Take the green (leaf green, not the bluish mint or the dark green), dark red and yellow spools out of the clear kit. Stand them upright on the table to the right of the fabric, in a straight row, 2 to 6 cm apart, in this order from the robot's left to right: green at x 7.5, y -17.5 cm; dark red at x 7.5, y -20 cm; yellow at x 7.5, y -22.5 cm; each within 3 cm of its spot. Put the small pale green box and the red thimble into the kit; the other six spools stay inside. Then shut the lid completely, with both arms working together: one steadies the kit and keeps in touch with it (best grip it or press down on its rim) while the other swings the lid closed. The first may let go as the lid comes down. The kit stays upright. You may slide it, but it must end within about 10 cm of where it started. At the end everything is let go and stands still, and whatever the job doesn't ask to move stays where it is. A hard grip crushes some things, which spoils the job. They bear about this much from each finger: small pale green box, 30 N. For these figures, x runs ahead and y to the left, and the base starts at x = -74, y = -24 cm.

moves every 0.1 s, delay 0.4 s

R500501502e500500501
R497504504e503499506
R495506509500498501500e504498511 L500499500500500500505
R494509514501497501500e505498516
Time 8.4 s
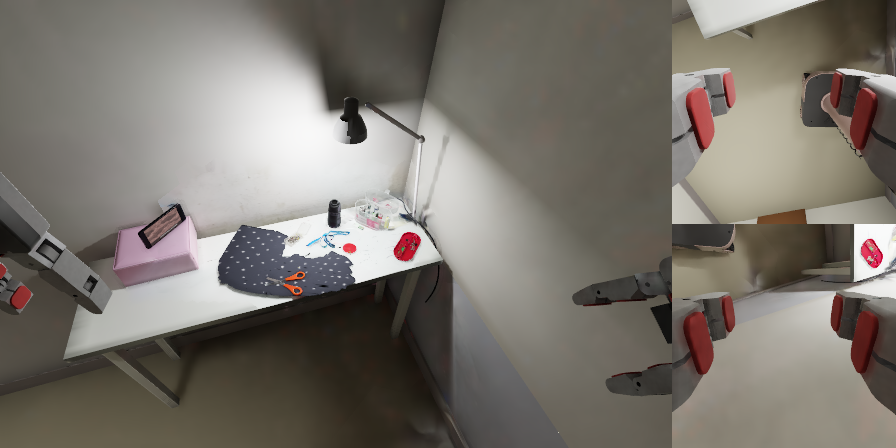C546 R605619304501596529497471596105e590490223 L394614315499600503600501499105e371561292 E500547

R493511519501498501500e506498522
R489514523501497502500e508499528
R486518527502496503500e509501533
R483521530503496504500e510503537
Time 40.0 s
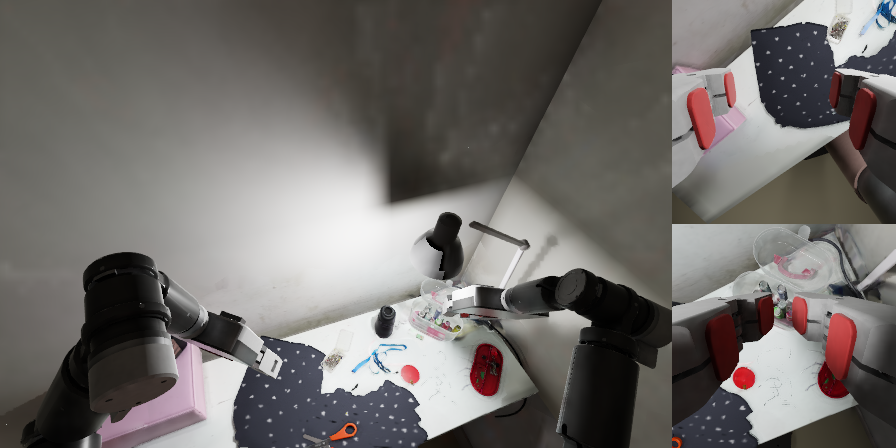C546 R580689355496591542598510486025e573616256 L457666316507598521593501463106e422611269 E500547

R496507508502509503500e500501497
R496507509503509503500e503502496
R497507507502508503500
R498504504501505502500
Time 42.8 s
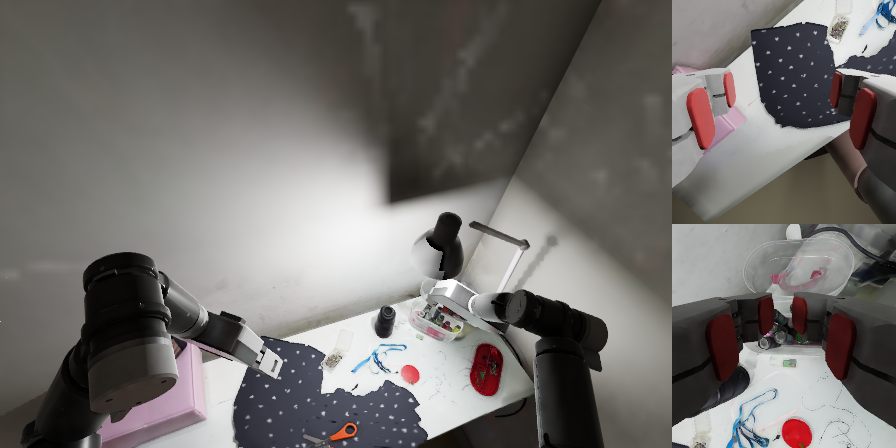C546 R576701368502586551582528451025e571616254 L457666316507598521593501463105e422611269 E500547

hold
Re504502499
Re504502499
hold
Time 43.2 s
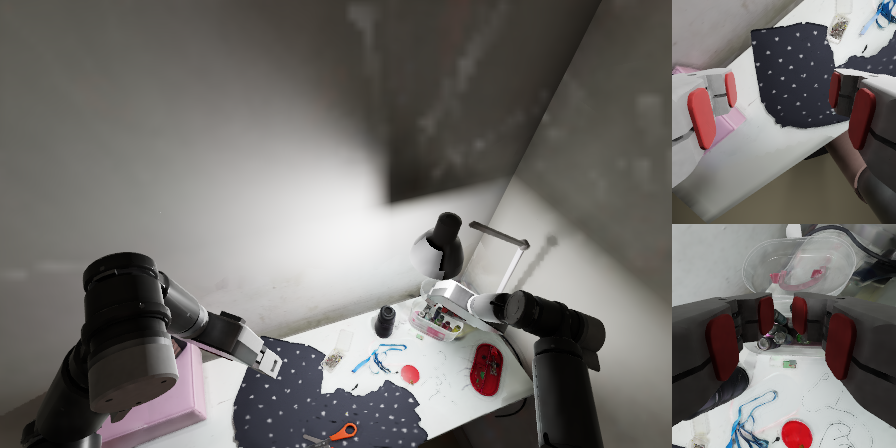C546 R576702368502586551582527451025e572616254 L457666316507598521593501463104e422611269 E500547

hold
hold
hold
hold
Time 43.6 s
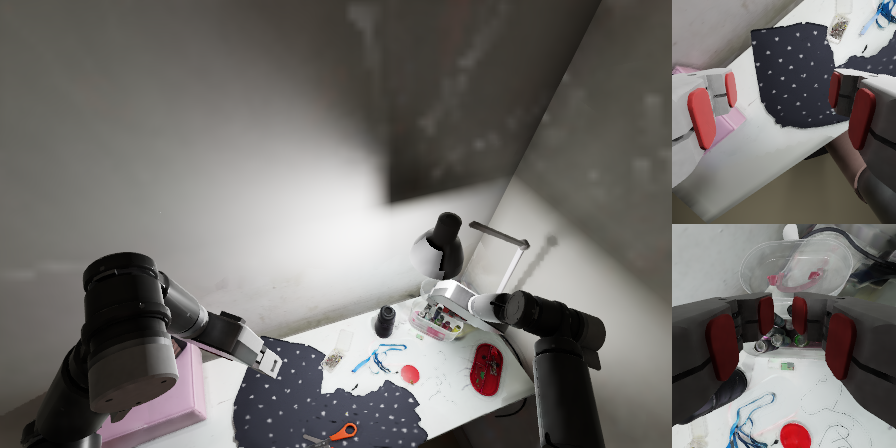C546 R577703368502586551582527450025e572616254 L457666316507598521593501463105e422611269 E500547

hold
hold
hold
hold
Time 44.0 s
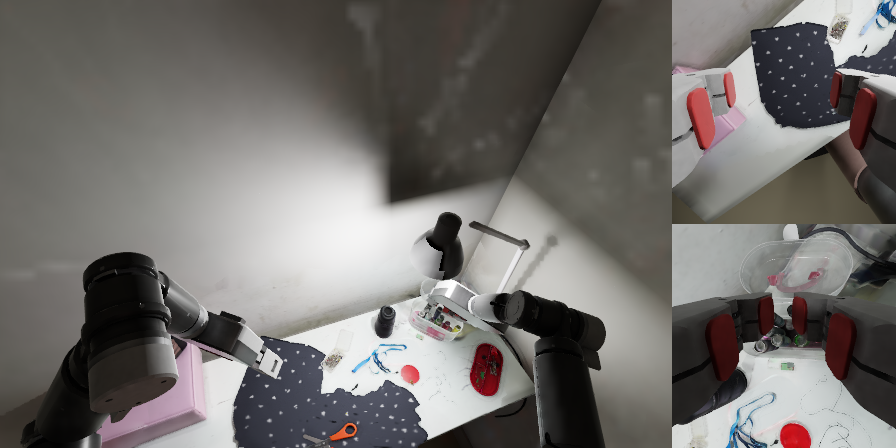C546 R577703368502586551582527450025e572616254 L457666316507598521593501463105e422611269 E500547

hold
hold
hold
hold
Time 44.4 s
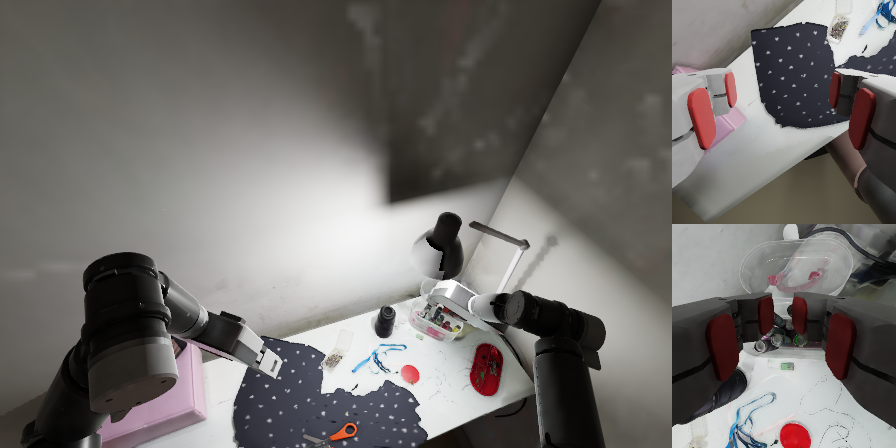C546 R577703368502586551582527450025e573616254 L457666316507598521593501463104e422611269 E500547

hold
hold
hold
hold
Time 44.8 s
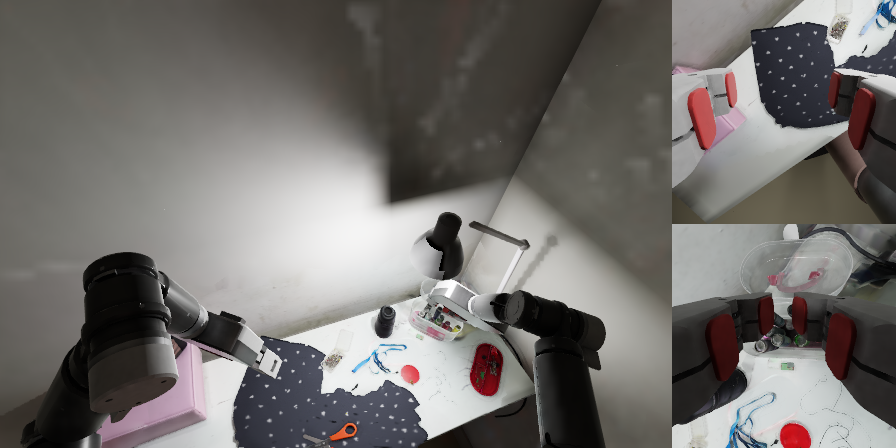C546 R577703368502586551582527450025e573616254 L457666316507598521593501463105e422611269 E500547

hold
hold
hold
hold
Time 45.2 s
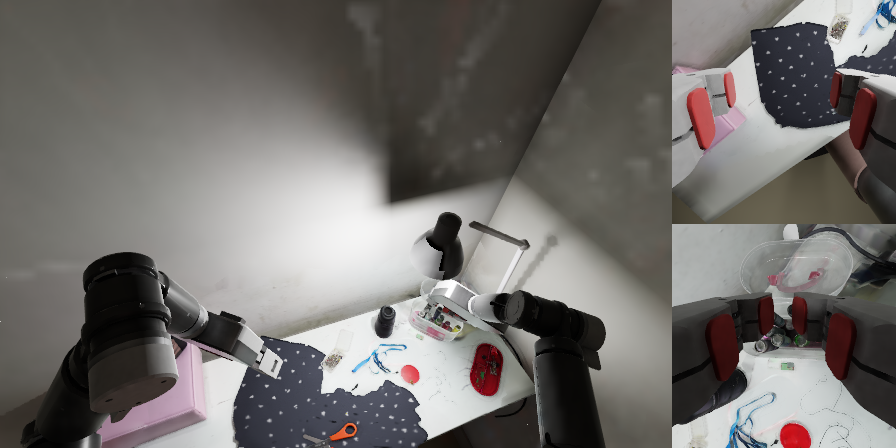C546 R577703368502586551582527450025e573616254 L457666316507598521593501463105e422611269 E500547

hold
hold
hold
hold
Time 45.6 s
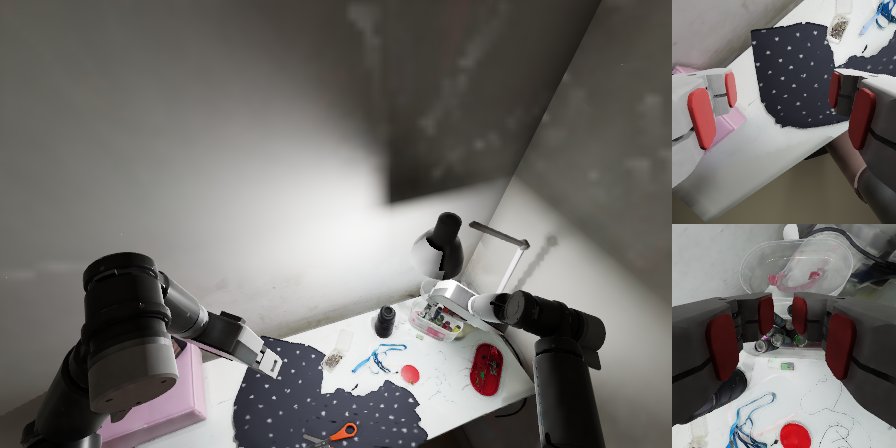C546 R577703368502586551582527450025e573616254 L457666316507598521593501463104e422611269 E500547

hold
hold
hold
hold
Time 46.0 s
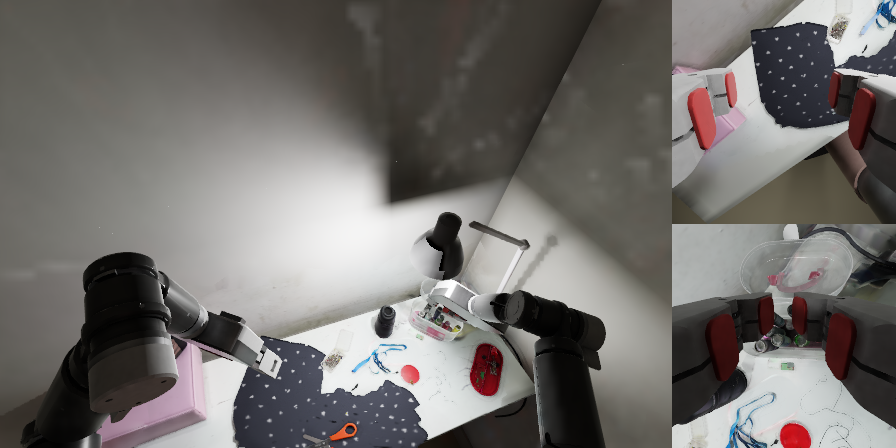C546 R577703368502586551582527450025e573616254 L457666316507598521593501463105e422611269 E500547

hold
hold
hold
hold
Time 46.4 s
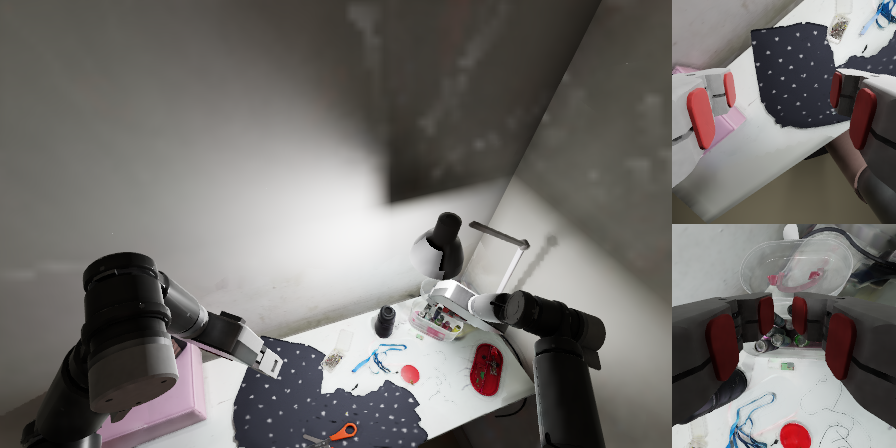C546 R577703368502586551582527450025e573616254 L457666316507598521593501463105e422611269 E500547

hold
hold
hold
hold
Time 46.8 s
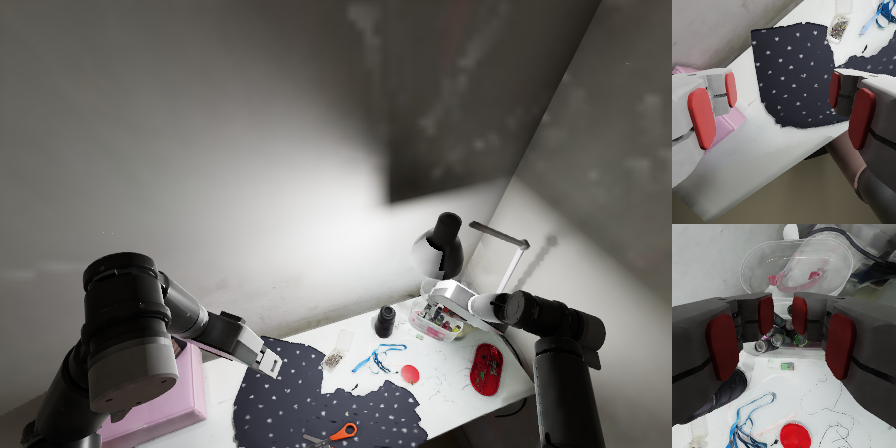C546 R577703368502586551582527450025e573616254 L457666316507598521593501463104e422611269 E500547

hold
hold
hold
hold
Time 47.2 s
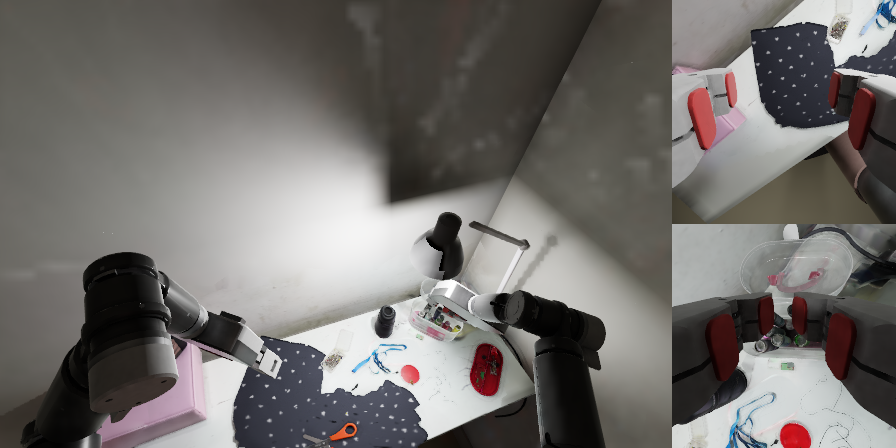C546 R577703368502586551582527450025e573616254 L457666316507598521593501463105e422611269 E500547

hold
hold
hold
hold
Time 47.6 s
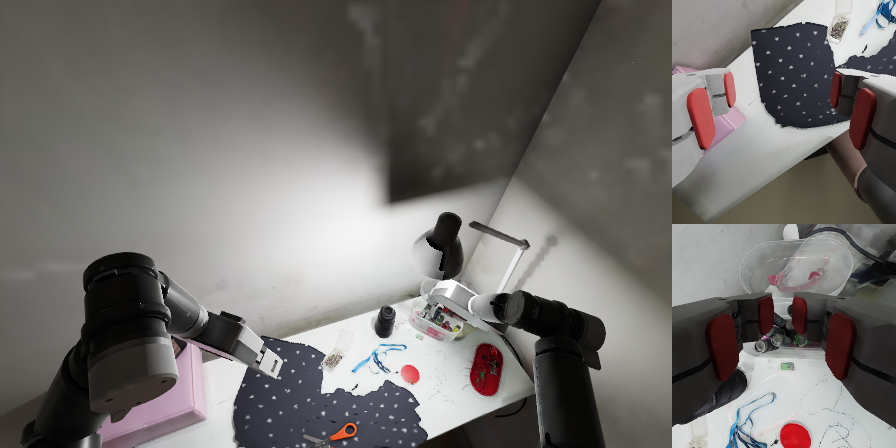C546 R577703368502586551582527450025e573616254 L457666316507598521593501463105e422611269 E500547

hold
hold
hold
hold
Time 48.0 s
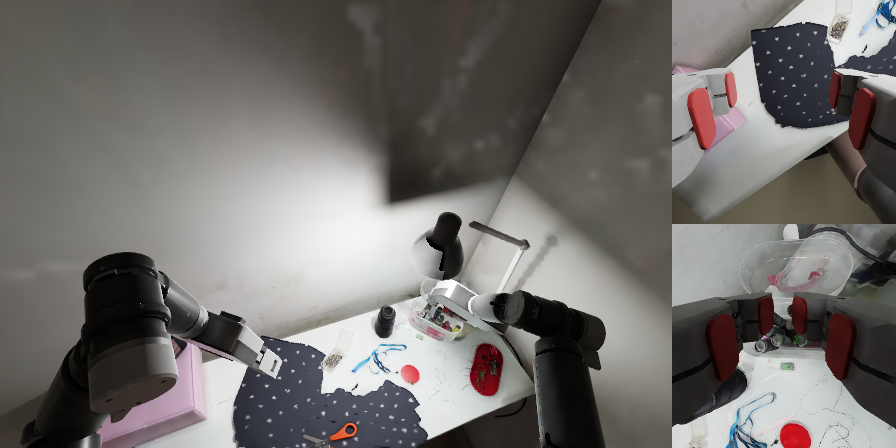C546 R577703368502586551582527450025e573616254 L457666316507598521593501463104e422611269 E500547

hold
hold
hold
hold
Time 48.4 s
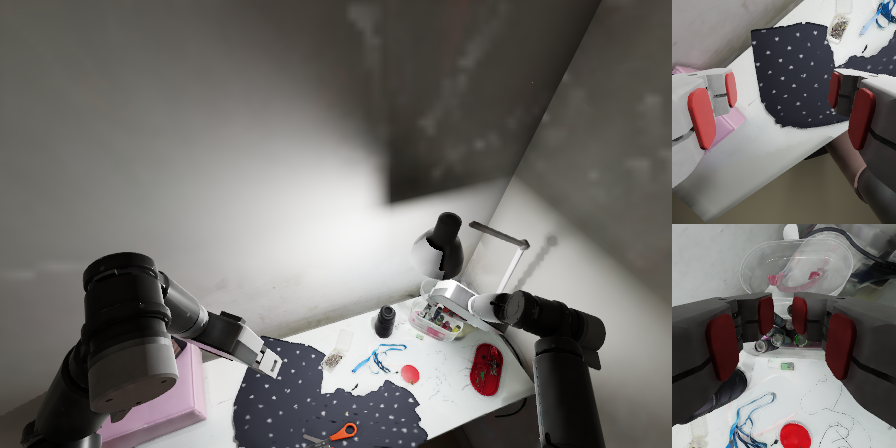C546 R577703368502586551582527450025e573616254 L457666316507598521593501463105e422611269 E500547

hold
hold
hold
hold
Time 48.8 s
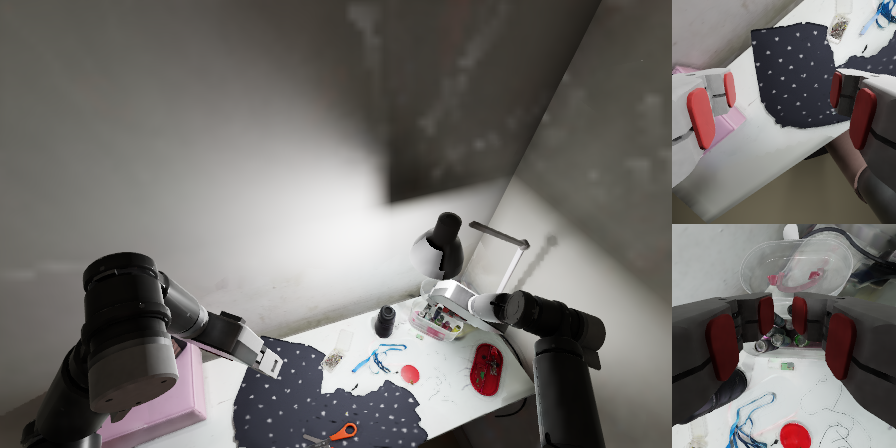C546 R577703368502586551582527450025e573616254 L457666316507598521593501463105e422611269 E500547

hold
hold
hold
hold
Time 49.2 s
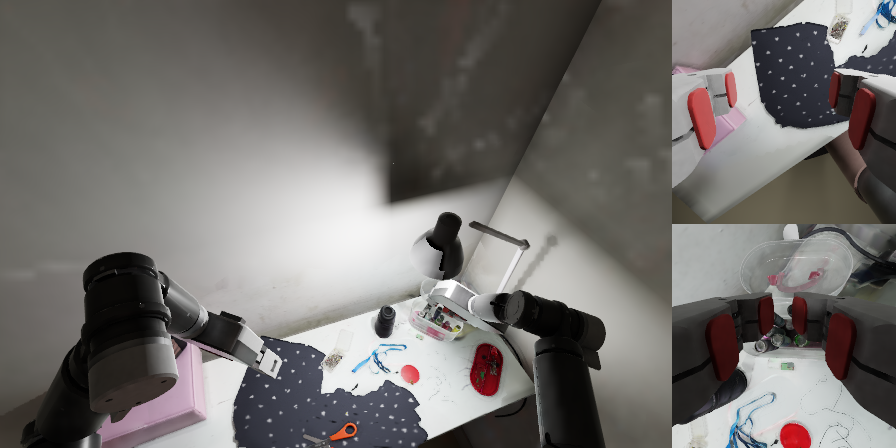C546 R577703368502586551582527450025e573616254 L457666316507598521593501463104e422611269 E500547

hold
hold
hold
hold
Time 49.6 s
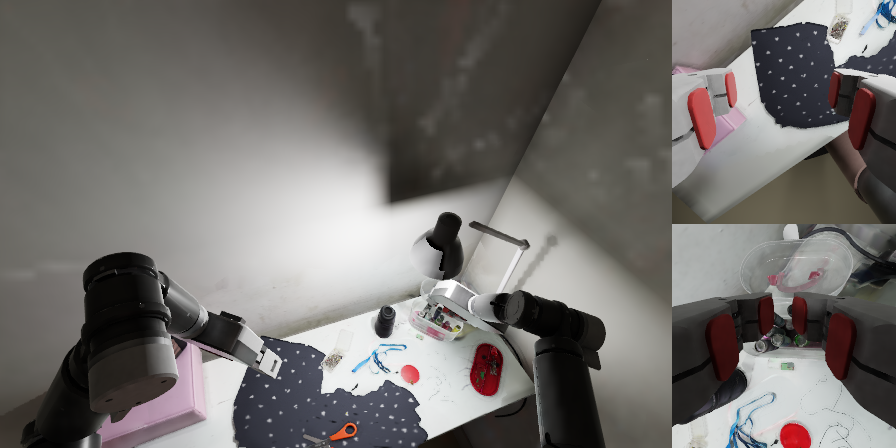C546 R577703368502586551582527450025e573616254 L457666316507598521593501463105e422611269 E500547

hold
hold
hold
hold
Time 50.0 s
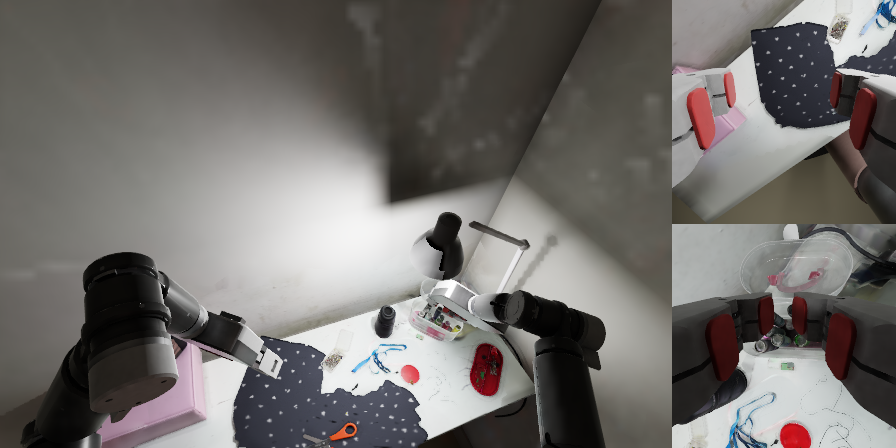C546 R577703368502586551582527450025e573616254 L457666316507598521593501463105e422611269 E500547

hold
hold
hold
hold
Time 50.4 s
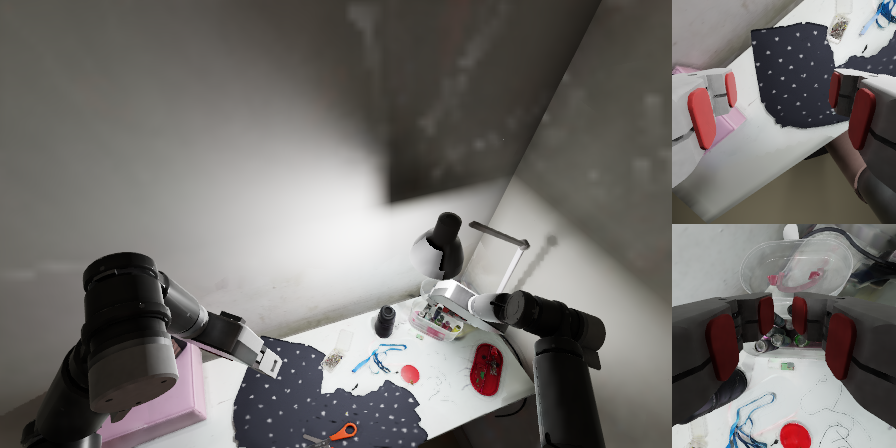C546 R577703368502586551582527450025e573616254 L457666316507598521593501463104e422611269 E500547

hold
hold
hold
hold
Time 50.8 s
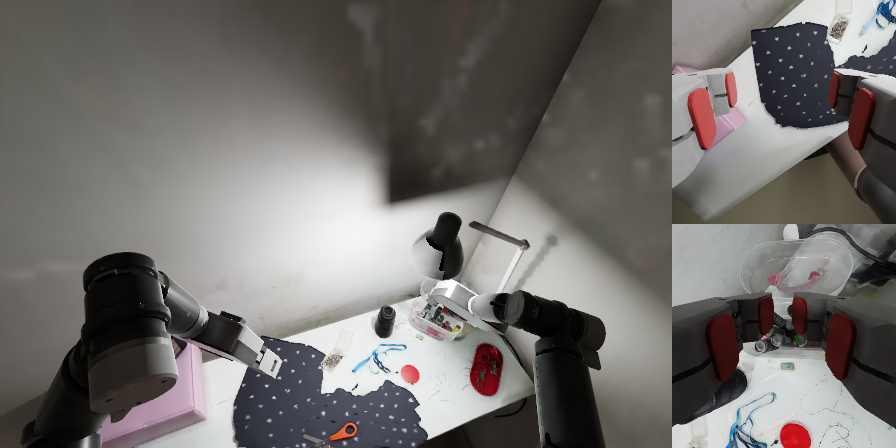C546 R577703368502586551582527450025e573616254 L457666316507598521593501463105e422611269 E500547

hold
hold
hold
hold
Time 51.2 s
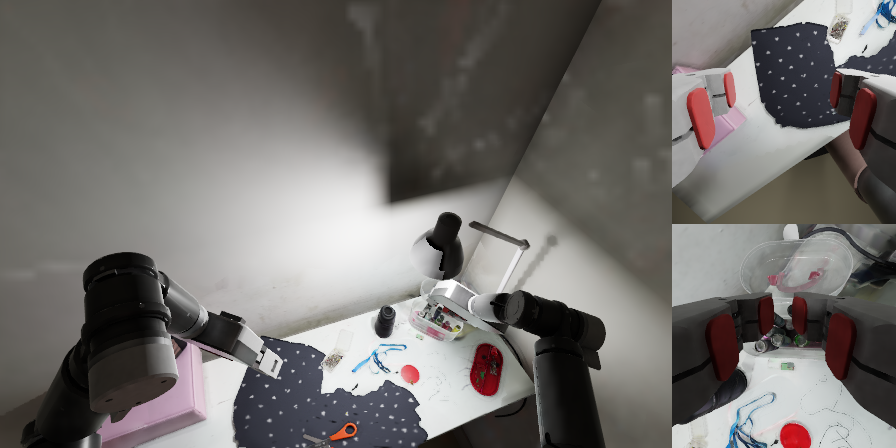C546 R577703368502586551582527450025e573616254 L457666316507598521593501463105e422611269 E500547

R497504497
R494507495
R494507494
R500504499
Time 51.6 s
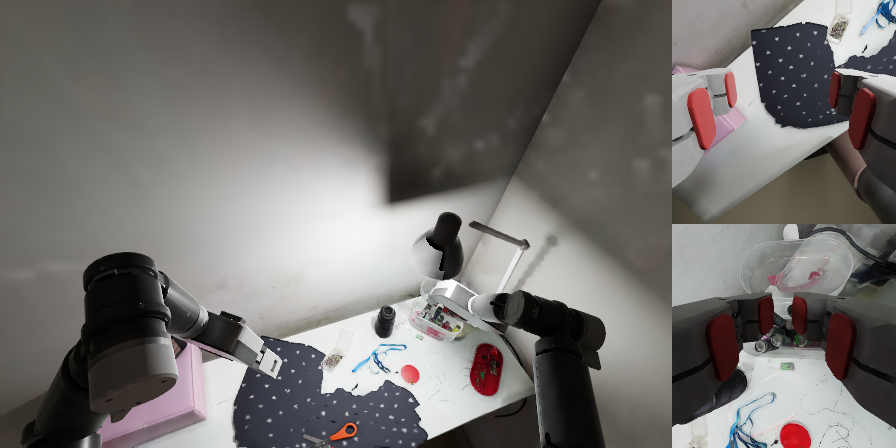C546 R577703368502586551582527450025e572616254 L457666316507598521593501463104e422611269 E500547

R504502503
R503501503
R501503500
R501502501
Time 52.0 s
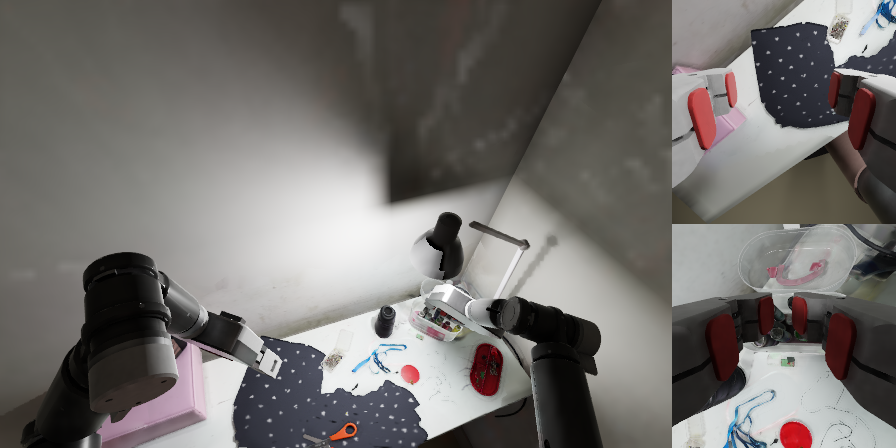C546 R575705367502586551582527450025e572617253 L457666316507598521593501463105e422611269 E500547

R502500504
R503499504
R503499504
R503500504
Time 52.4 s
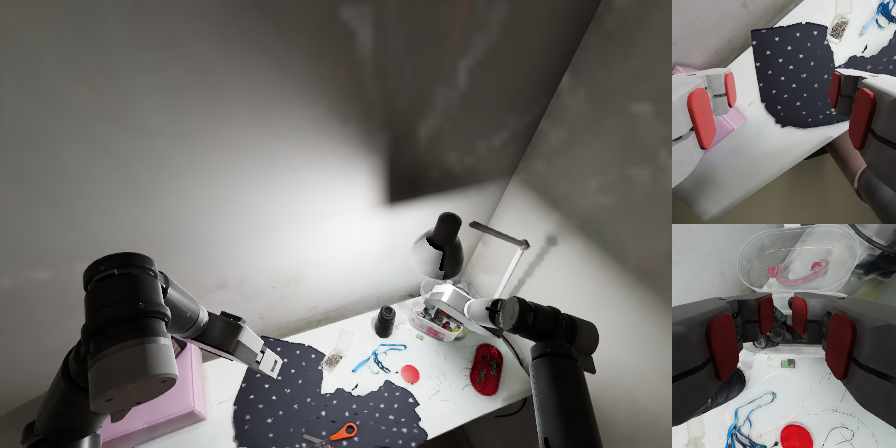C546 R575706368502586551582528450025e573617254 L457666316507598521593501463106e422611269 E500547

R503500504
R503500504
R502500504
R502500503
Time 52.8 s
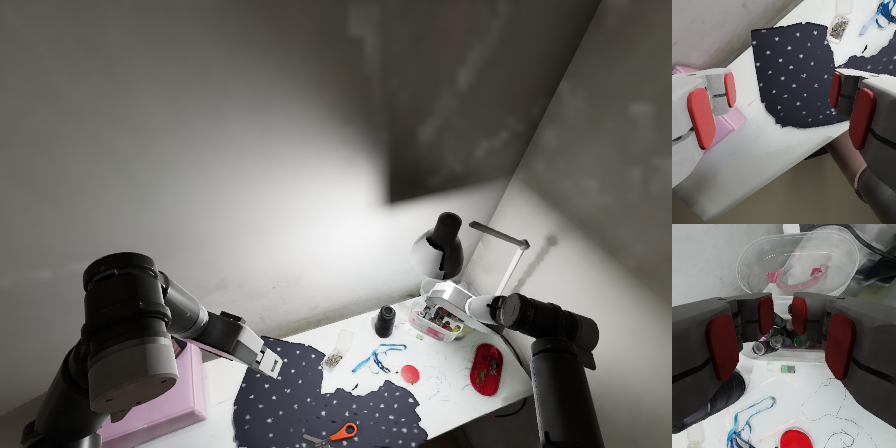C546 R576706369502586551582528450025e573616255 L457666316507598521593501463105e422611269 E500547

R500495501
R498491500
R499491501
R500492500
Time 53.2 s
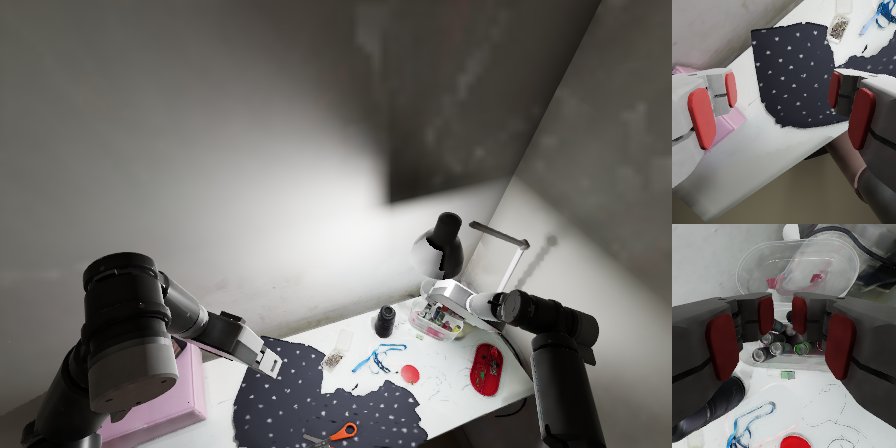C546 R578706371502586551582528450025e574616257 L457666316507598521593501463105e422611269 E500547

R500495500
hold
hold
hold
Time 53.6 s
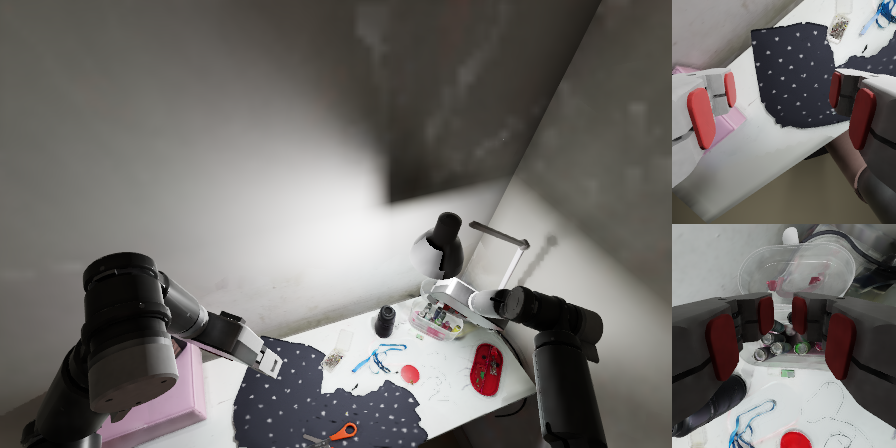C546 R578703371502586550582527450025e574616257 L457666316507598521593501463106e422611269 E500547

hold
hold
hold
hold
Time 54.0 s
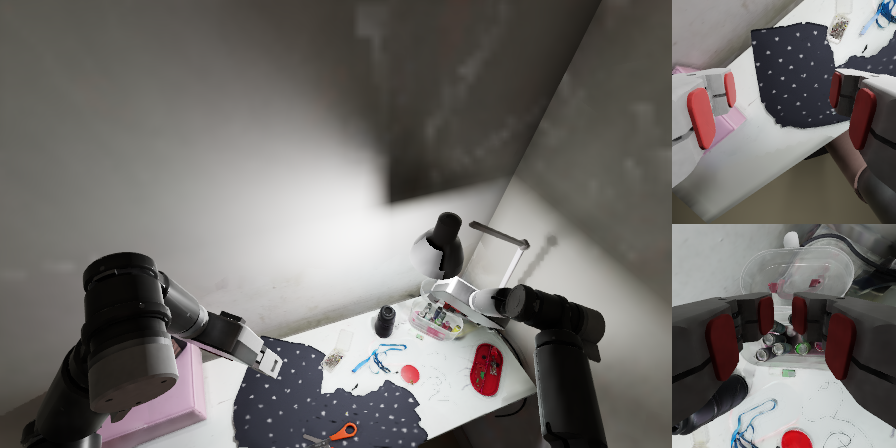C546 R578703371502586551582527450025e574616257 L457666316507598521593501463105e422611269 E500547

hold
hold
hold
hold
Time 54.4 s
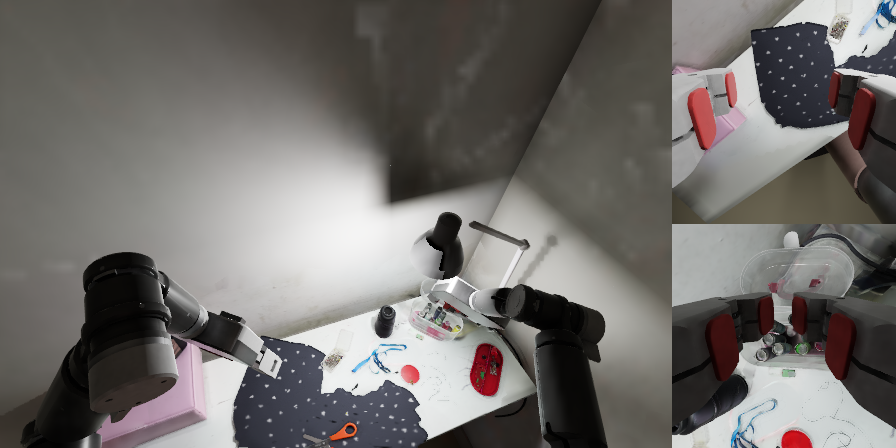C546 R578703371502586551582527450025e574616257 L457666316507598521593501463104e422611269 E500547

hold
hold
hold
hold
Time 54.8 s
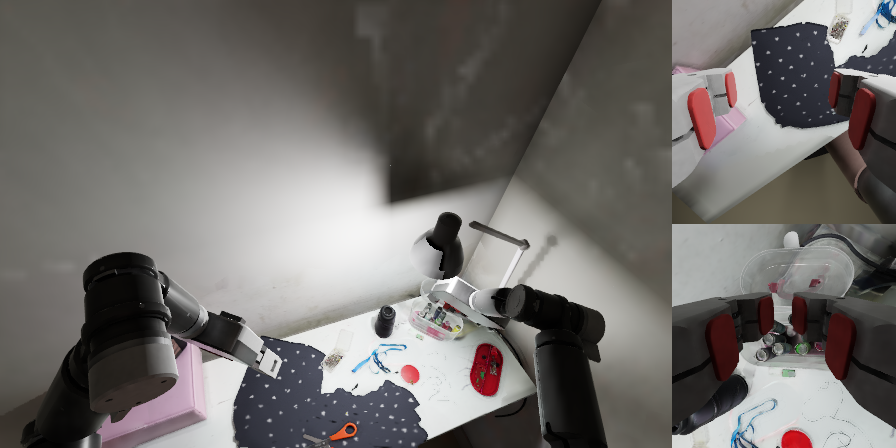C546 R578703371502586551582527450025e574616257 L457666316507598521593501463105e422611269 E500547

hold
hold
hold
hold
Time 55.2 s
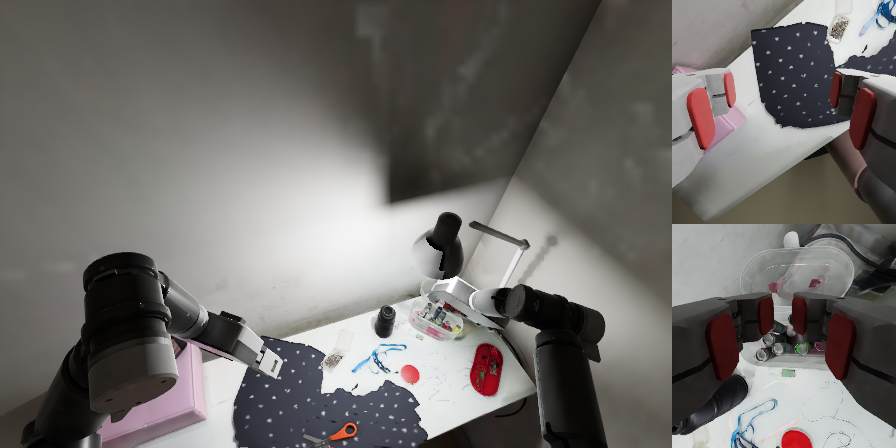C546 R578703371502586551582527450025e574616257 L457666316507598521593501463105e422611269 E500547

hold
hold
hold
hold
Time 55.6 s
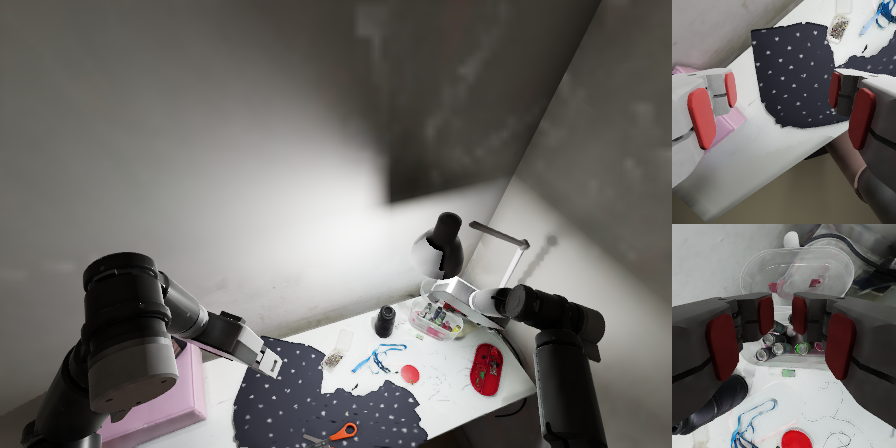C546 R578703371502586551582527450025e574616257 L457666316507598521593501463104e422611269 E500547

hold
hold
hold
hold
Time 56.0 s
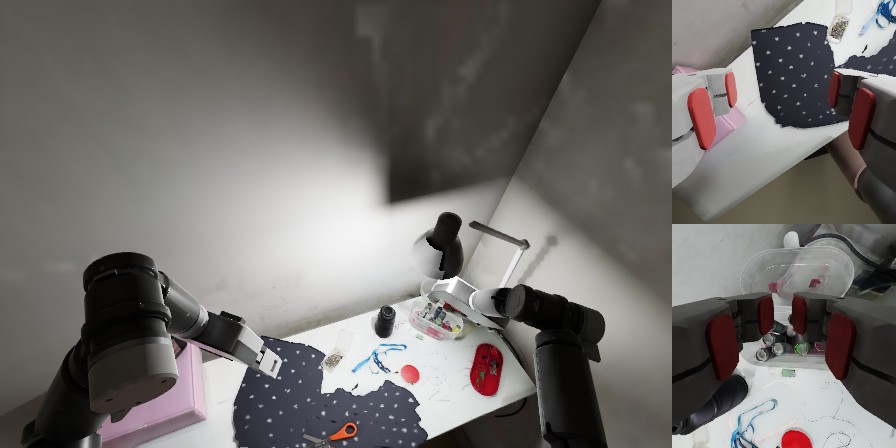C546 R578703371502586551582527450025e574616257 L457666316507598521593501463105e422611269 E500547

hold
hold
hold
hold
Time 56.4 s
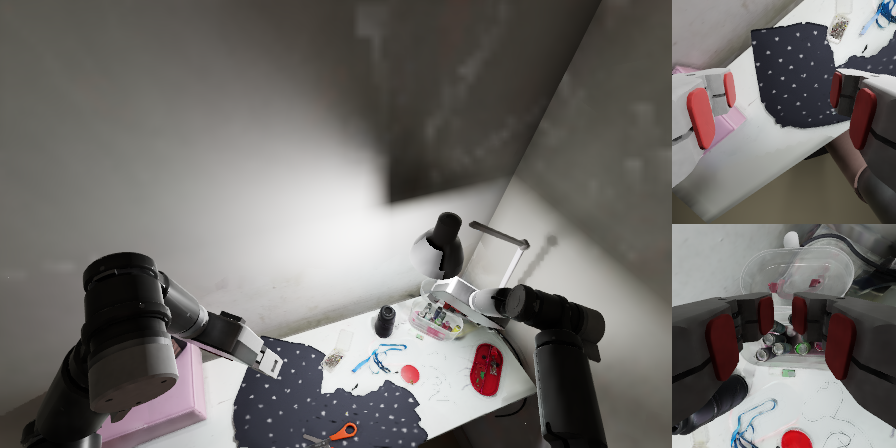C546 R578703371502586551582527450025e574616257 L457666316507598521593501463105e422611269 E500547

hold
hold
hold
hold
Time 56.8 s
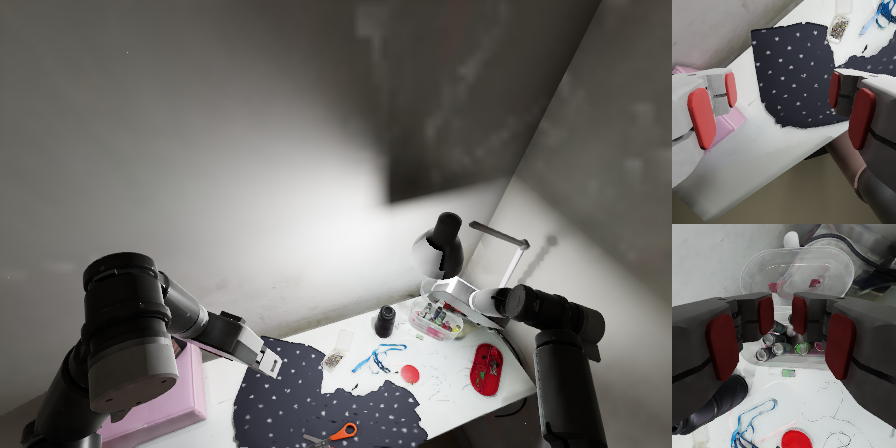C546 R578703371502586551582527450025e574616257 L457666316507598521593501463104e422611269 E500547

hold
hold
hold
hold
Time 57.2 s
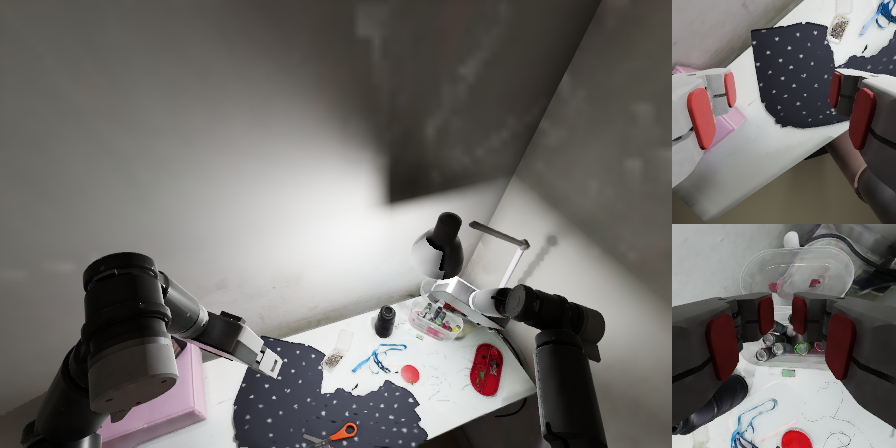C546 R578703371502586551582527450025e574616257 L457666316507598521593501463106e422611269 E500547

hold
hold
hold
hold
